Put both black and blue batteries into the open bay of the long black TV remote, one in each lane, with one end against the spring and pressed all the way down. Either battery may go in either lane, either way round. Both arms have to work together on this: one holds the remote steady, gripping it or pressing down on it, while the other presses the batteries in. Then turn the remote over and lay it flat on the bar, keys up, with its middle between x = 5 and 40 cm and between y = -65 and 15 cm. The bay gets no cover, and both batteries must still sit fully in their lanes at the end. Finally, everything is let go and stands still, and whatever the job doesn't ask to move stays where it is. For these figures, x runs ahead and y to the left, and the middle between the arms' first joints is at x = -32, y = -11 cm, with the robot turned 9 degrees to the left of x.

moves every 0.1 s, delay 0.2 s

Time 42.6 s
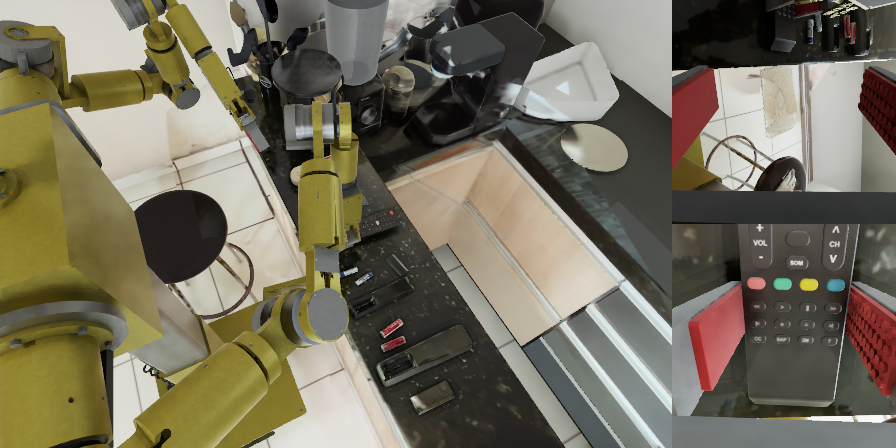C558 R505704368501600500539499408048e494636297 L461663397552564444523426437072e397677462

R500500500500500500517
R500500500500500500516
R500500500500500500508
hold
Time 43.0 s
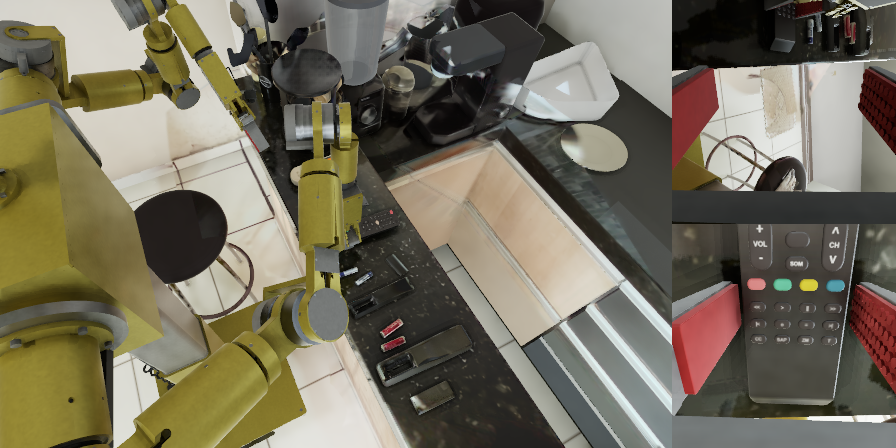C558 R505704368501600500539499408061e494636297 L461663397552564444523426437072e397677462

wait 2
R500490500
R500480500
R501475499
R501473497
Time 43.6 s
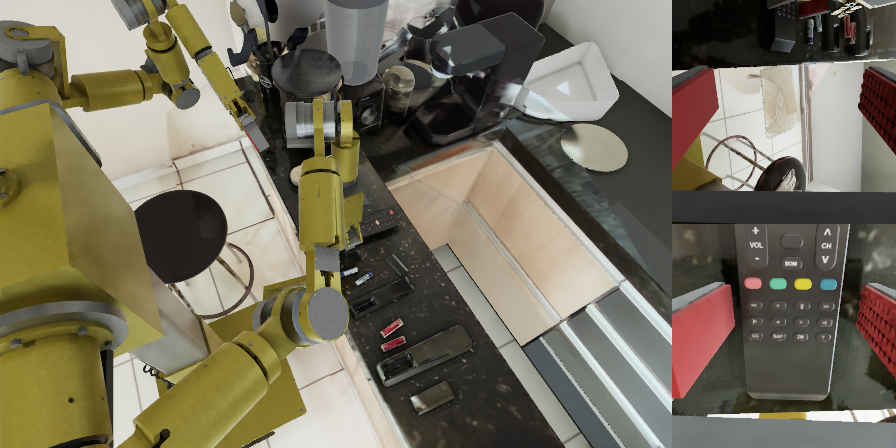C558 R505702368501600499538499408062e494634297 L461663397552564444523426437072e397677462

R503471492
R504470488
R505475488
R504481491
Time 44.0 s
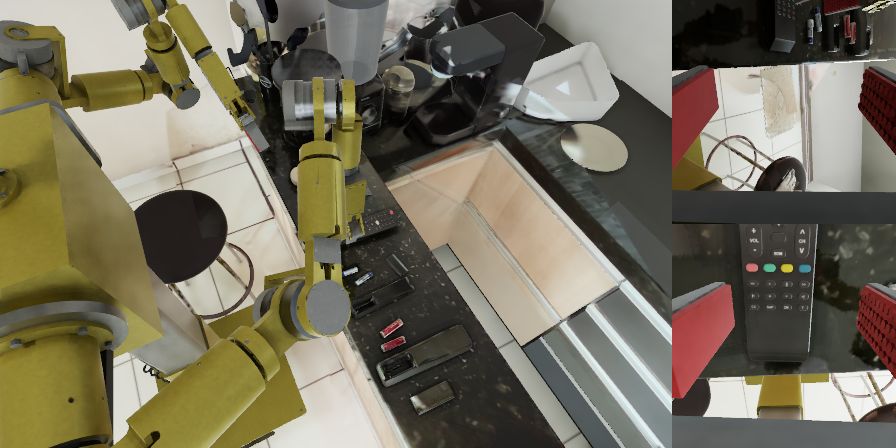C558 R506688364500600499538499408062e495627296 L461663397552564444523426437072e397677462

R502491496
R501498500e502494497
Re502495498
hold
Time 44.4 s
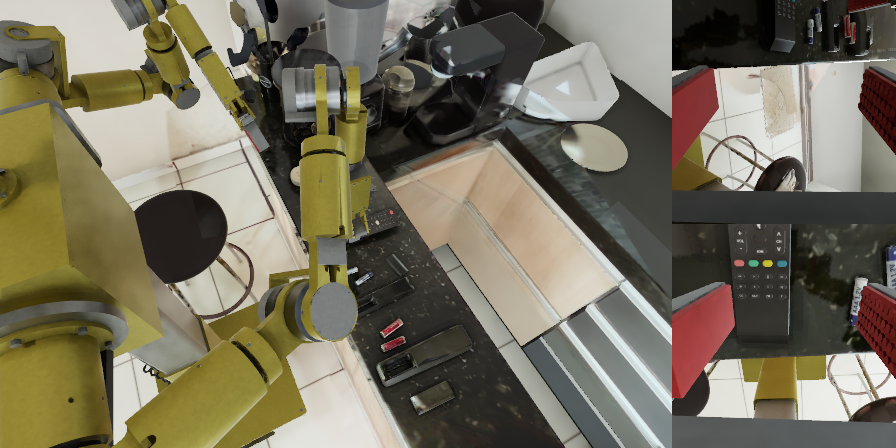C558 R506684362500600499539499408062e497624295 L461663397552564444523426437072e397677462

hold
hold
hold
hold
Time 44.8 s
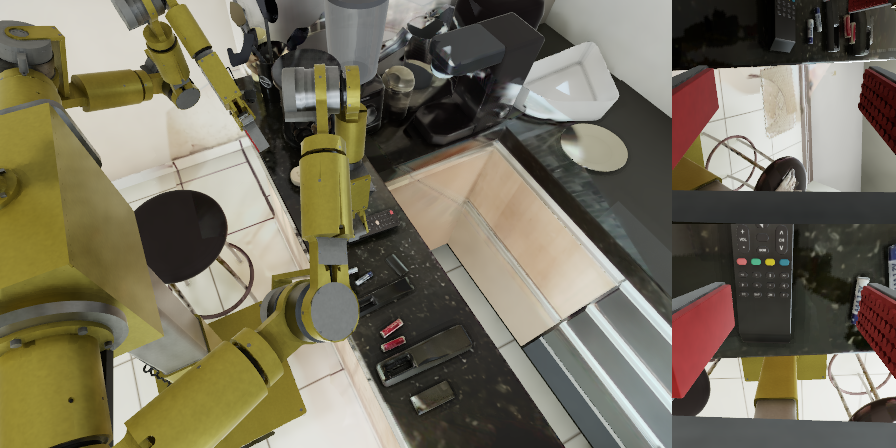C558 R506683362500600499539499408062e497623294 L461663397552564444523426437072e397677462

hold
hold
hold
hold
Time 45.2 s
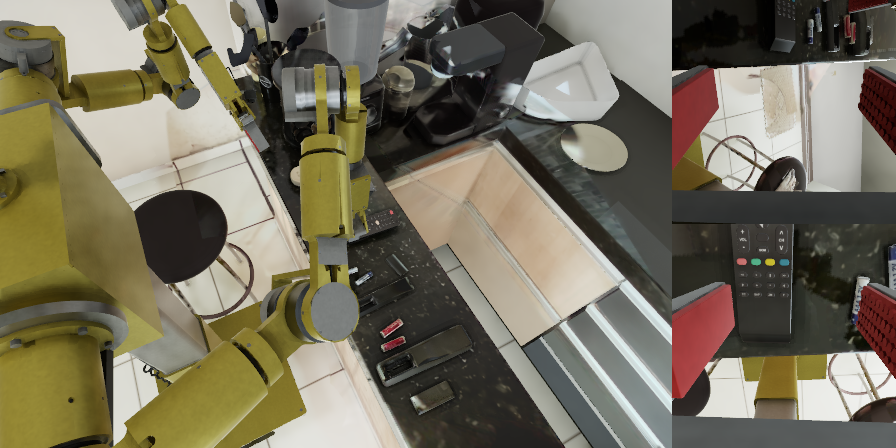C558 R506683362500600499539499408062e497623294 L461663397552564444523426437072e397677462

hold
hold
hold
hold
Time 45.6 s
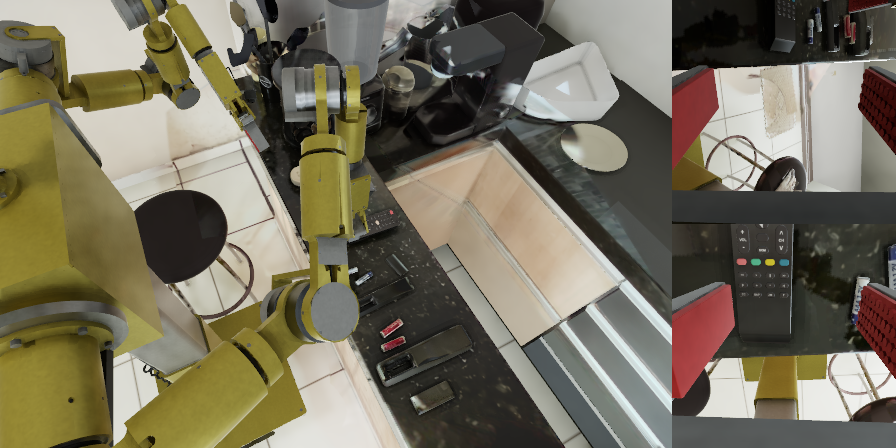C558 R506683362500600499539499408062e497623294 L461663397552564444523426437072e397677462

done
